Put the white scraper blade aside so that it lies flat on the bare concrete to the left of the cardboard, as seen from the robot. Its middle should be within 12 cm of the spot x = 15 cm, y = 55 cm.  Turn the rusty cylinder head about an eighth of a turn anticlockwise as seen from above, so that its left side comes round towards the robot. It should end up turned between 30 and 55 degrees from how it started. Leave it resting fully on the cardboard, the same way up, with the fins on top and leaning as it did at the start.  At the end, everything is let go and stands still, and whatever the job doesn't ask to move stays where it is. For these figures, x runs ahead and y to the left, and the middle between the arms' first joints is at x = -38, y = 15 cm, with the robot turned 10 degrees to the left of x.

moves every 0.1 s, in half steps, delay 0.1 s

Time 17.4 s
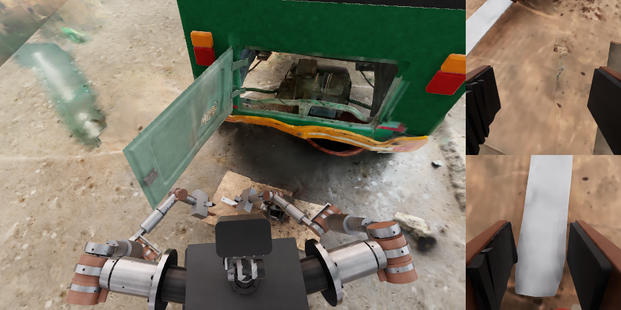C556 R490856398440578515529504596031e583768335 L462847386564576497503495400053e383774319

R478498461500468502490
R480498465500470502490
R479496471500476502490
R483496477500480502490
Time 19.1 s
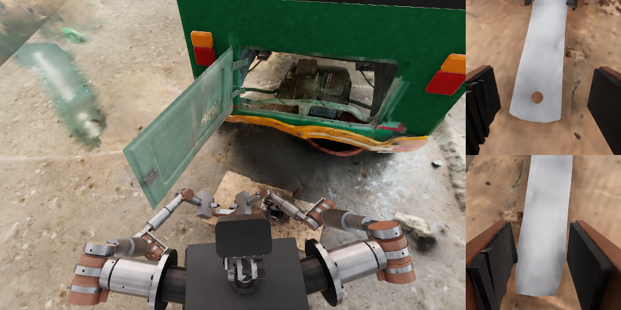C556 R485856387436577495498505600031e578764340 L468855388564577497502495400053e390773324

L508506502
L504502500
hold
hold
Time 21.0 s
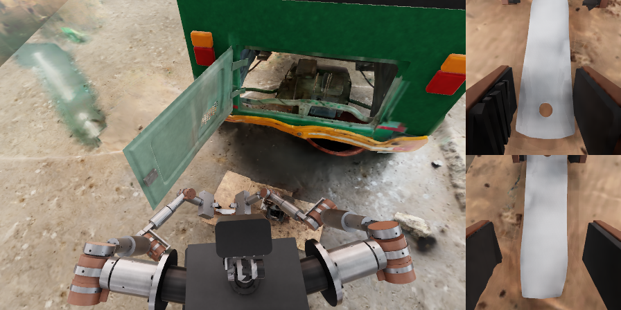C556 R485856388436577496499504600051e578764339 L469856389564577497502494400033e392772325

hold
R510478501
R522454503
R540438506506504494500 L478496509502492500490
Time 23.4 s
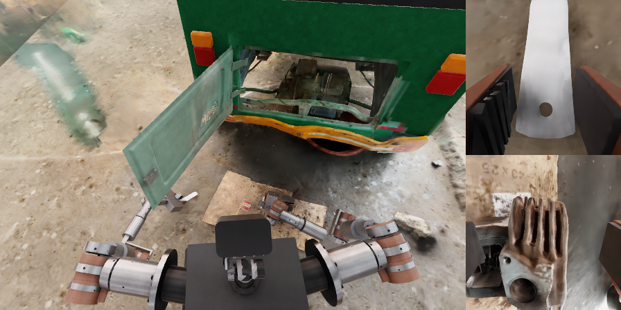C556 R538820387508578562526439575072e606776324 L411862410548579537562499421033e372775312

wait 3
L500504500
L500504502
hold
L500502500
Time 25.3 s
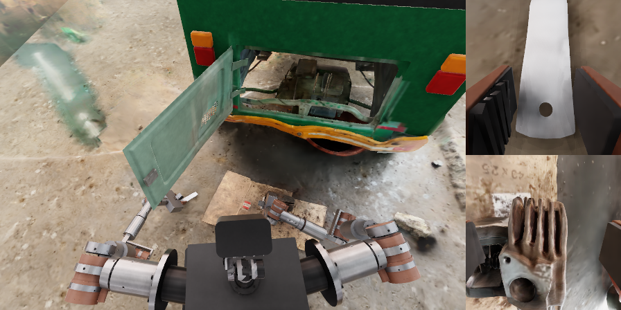C556 R538820387508578562526439574072e606776324 L411865411548579538562499421033e372775313

hold
L500502500
L500504500
L500504500
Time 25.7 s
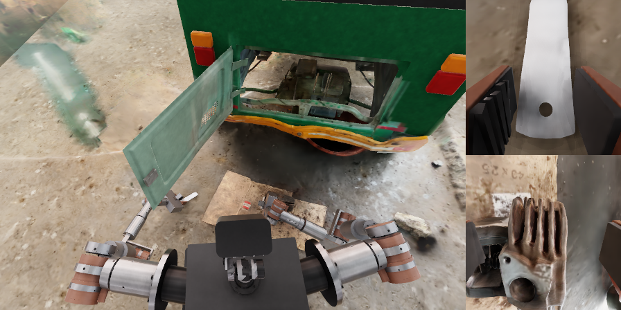C556 R538820387508578562526439574072e606776324 L411865411548579538562499422033e372775313

hold
L500504500
hold
hold
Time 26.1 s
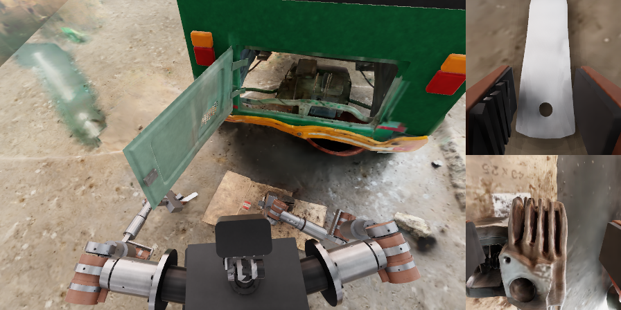C556 R538820387508578562526439574072e606776324 L411866411549579538562499422033e372775313

L500500500
L500498498
hold
hold
hold
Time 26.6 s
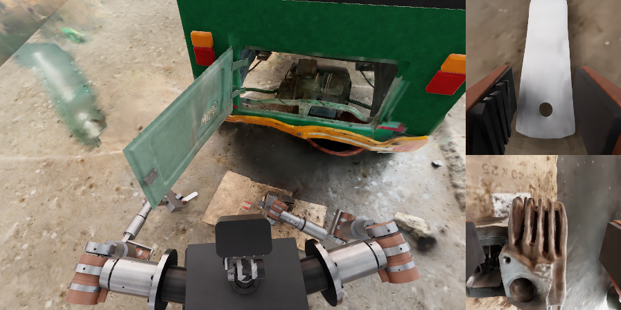C556 R538820387508578562526439574072e606776324 L411865411549579538562500422033e372775313

hold
R499512510 L500498502
R497524518498502500500 L500496500
R497532524 L500496500500500500519
R497534528 L500496500500500500519
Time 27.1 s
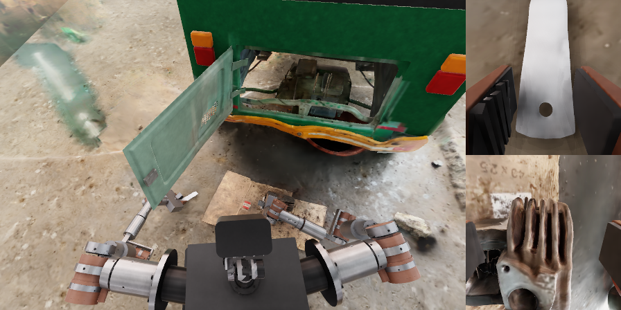C556 R538824389508579561526439575072e606776324 L411865412549579538562500422036e372775313

R501538528 L500496500500500500511
R502538530
R505532526 L496478498
R505524520 L492458494
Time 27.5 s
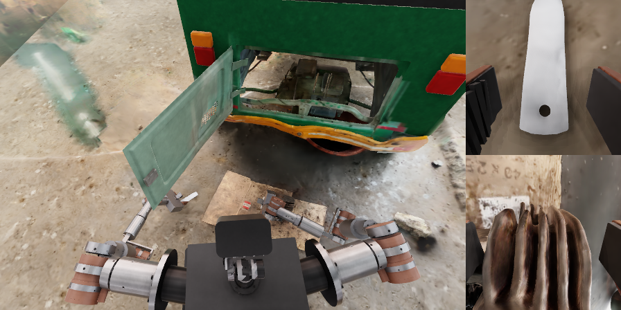C556 R538832396508579561526439575072e605775326 L412862411549578538562499421051e371775311

R503518514 L483438487
R501514510 L475422481
R500506504 L473432483
L475448483
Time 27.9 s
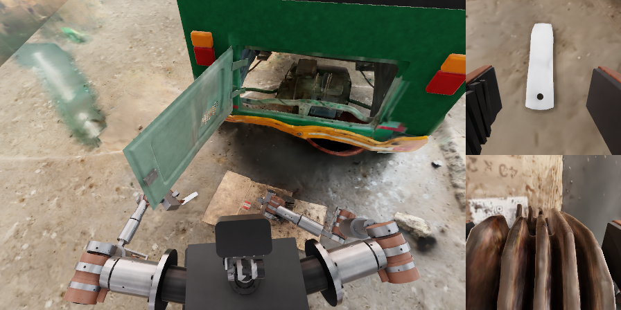C556 R539836398509579561526439575072e605775326 L408848408549578538562499421051e366776305

L483462487
L488474491
L494488496
hold
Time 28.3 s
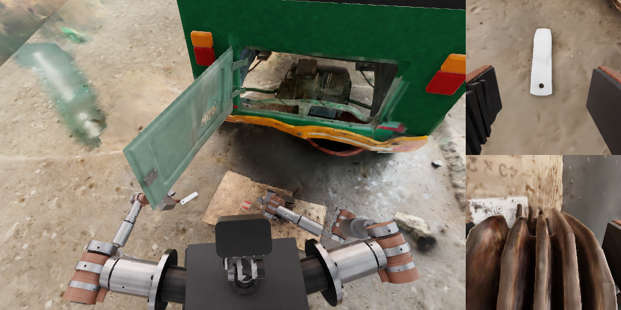C556 R539836398509579561526439575072e605775326 L405842406549578538562500421051e363775301

hold
hold
R500500500500502500460
R500500500500500500460
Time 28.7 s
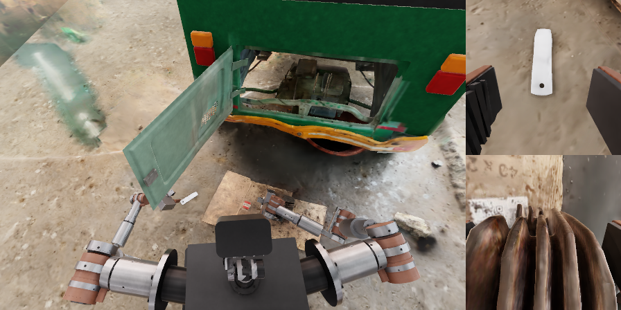C556 R538836398509579561527439575059e605775326 L405842406549578538562500421051e363775301

R500500500500500500460
R502500502500500500460
R500500500500500500460
hold
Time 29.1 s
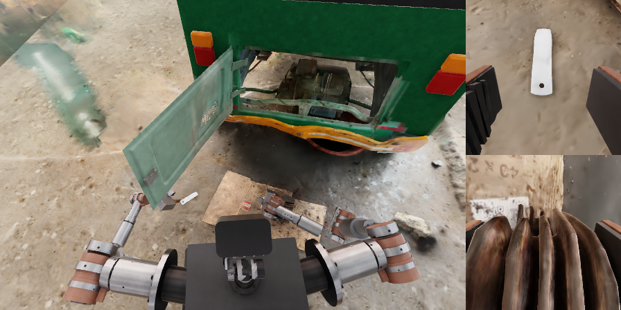C556 R538836398509579561527439575060e606775326 L405842406549578538562500421051e363775301

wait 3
R506494500500500506490
R512488501501500510490
R509492490502494508490
R503498482500486502490
R503500472500478500490
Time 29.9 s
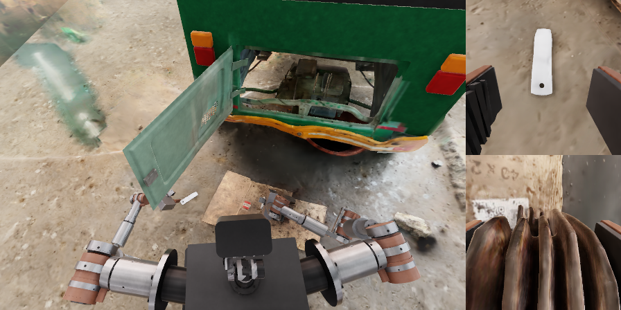C556 R540834396502579561525441576060e613775326 L405842406549578538562500421051e363775301

R504500462500470500490
R508502460500466500490
R512502461500468500490
R516502461500468498490
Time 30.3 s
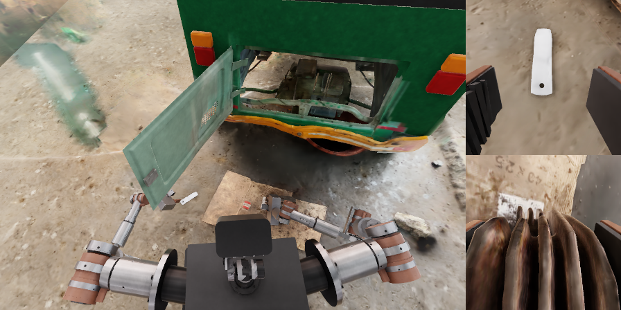C556 R541834388487579560505440580059e626772326 L405842406549578538562500421051e363775301

R516500463500468500490
R520500465500468500490
R522502465500466498490
R524502465500466498490
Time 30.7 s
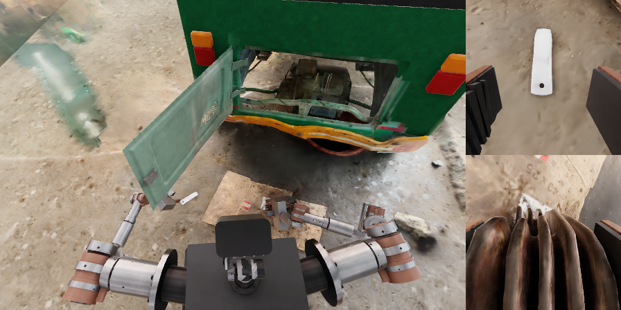C556 R544834382474579555488440579059e639767328 L405842406549578538562500421051e363775301

R528500467500466498490
R521502477502476498490
R515506485502486496490
R507504490500492498490
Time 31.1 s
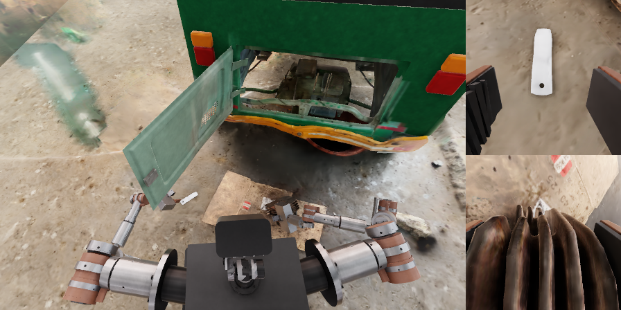C556 R547834376463579549472440575059e650760331 L405842406549578538562500421051e363775301

hold
hold
hold
hold
R500500500500500498514
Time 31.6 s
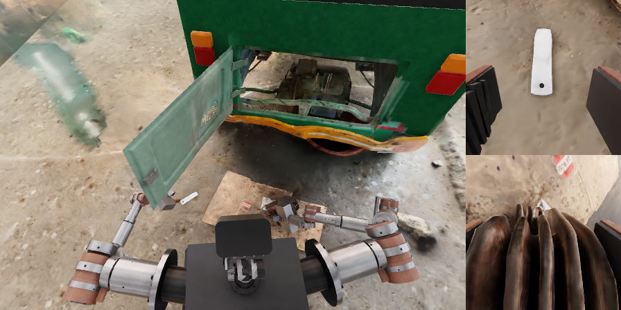C556 R548834376462579549470440574059e651759332 L405842406549578538562500421051e363775301

R500500500500500498514
R498500498500500500508
hold
hold
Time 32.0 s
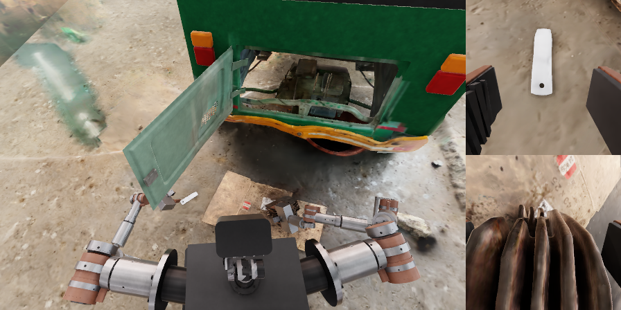C556 R547834375463579548469440574074e651759332 L405842406549578538562500421051e363775301

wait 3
R508486492
R515472483
R521456473
R528444465
R551440485
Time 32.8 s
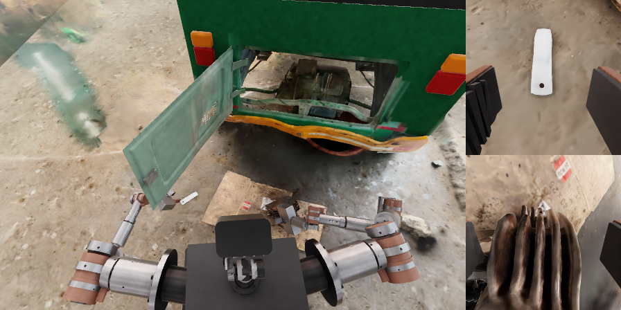C556 R551825369462579548469440574074e657754332 L405842406549578538562500421051e363775301

R572438504
R585450528
R588464549
R595468557e569388520
